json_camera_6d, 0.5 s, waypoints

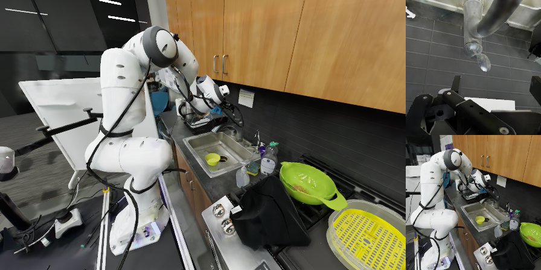R 182 -176 1012, 55 37 75, -69 -31 66, 86. Camera 760, -4 -88 -47
{"arm": {"position": [0.182, -0.176, 1.012], "rotation": [-0.476, 0.876, -0.080, -0.686, -0.312, 0.658], "gripper": 0.086}}

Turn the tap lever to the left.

{"arm": {"position": [0.220, -0.155, 1.053], "rotation": [-0.369, 0.929, -0.024, -0.713, -0.266, 0.649], "gripper": 0.055}}
